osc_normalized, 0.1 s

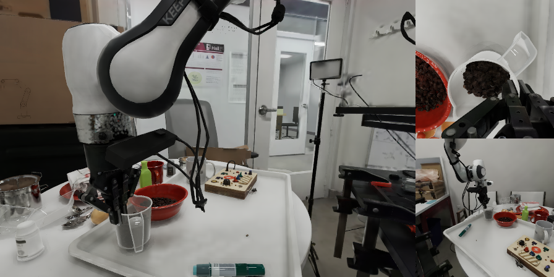R 647 214 94, 1 -9 -100, 1 100 -9, 4. Camera 335 482 322, 40 -90 -18, -92 -40 1

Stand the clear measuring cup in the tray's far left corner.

[0.000, 0.000, 0.000, 0.000, 0.000, 0.000, 1.00]
